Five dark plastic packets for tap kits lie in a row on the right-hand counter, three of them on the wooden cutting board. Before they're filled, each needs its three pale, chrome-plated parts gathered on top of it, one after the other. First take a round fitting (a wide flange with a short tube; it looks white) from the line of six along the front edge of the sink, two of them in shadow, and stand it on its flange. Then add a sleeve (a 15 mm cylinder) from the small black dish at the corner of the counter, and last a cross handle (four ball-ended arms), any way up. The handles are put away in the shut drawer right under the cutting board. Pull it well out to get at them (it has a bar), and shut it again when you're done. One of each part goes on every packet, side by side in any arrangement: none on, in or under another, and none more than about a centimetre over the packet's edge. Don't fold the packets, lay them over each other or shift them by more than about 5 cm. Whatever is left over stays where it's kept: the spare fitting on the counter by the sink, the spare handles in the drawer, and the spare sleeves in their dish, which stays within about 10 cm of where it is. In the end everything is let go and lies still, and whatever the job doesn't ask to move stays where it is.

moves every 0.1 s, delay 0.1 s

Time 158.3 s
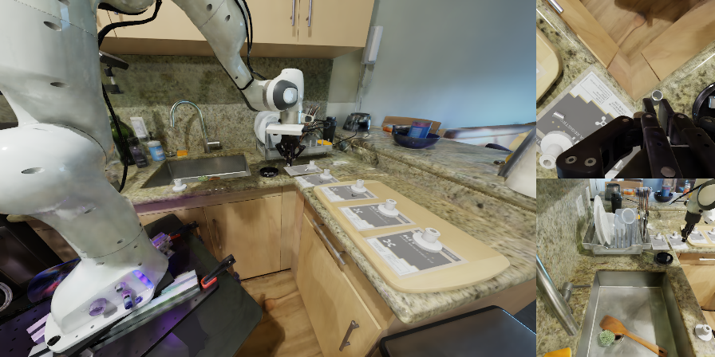C527 R525571414501600500412501548009e447453340

R528500465500505502491
R527500466500505502491
R528500467500505502491
R530500467500505502491
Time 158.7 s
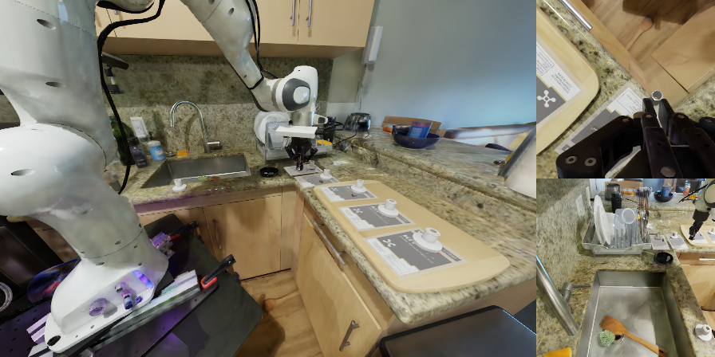C527 R534571402501600499415501553009e448453337

R530500468501504502491
R532500469501504502491
R533501469501505502491
R534502471500505502491
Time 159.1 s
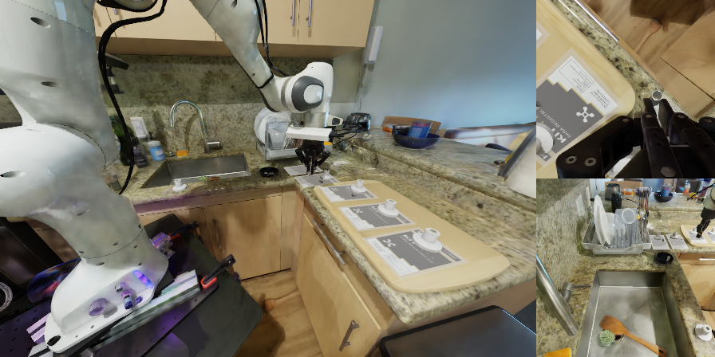C527 R542571392501600499417502556009e450453335

R535503471500505502491
R536505471500504503491
R536506471500504503491
R537506471501505503491
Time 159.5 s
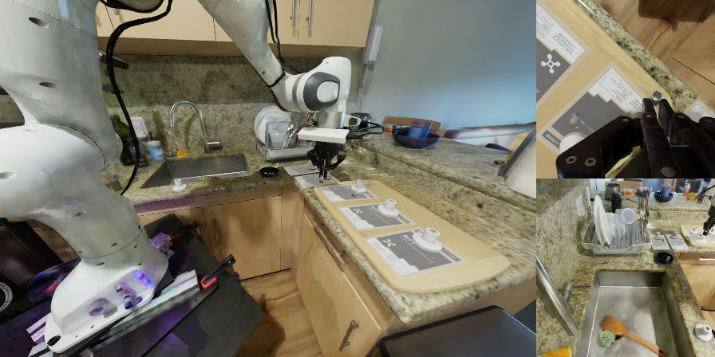C527 R551569381503600499420503561009e452453332

R537506471501505503491
R536506471501505503491
R537506471500504504491
R537507471500504504491
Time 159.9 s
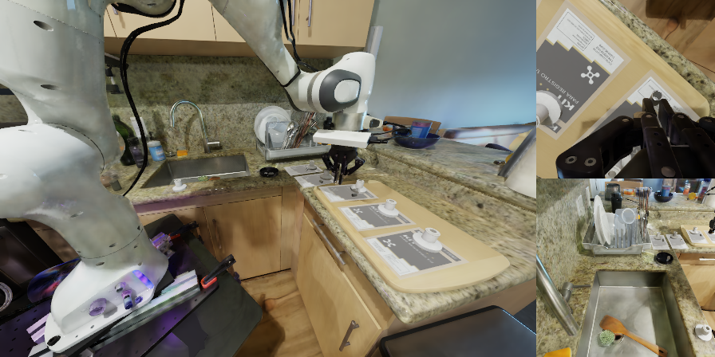C527 R561569369503600499424503565009e457456330

R538507471501504503491
R539508471501505503491
R539508470501505503491
R538508470501505503491
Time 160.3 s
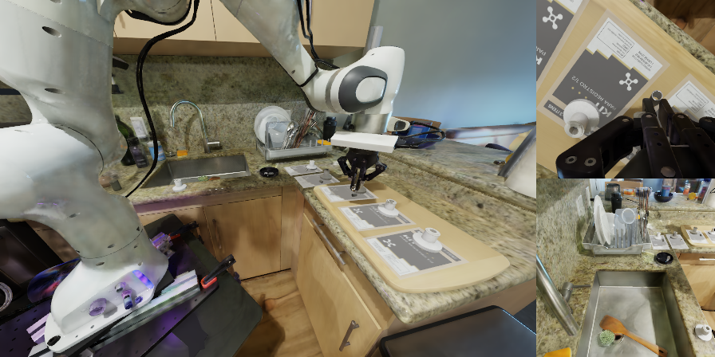C527 R571569358503600499428503569009e462459328

R538508471501505503491
R538508471501504503491
R535517474501504503491
R531524478501503503491
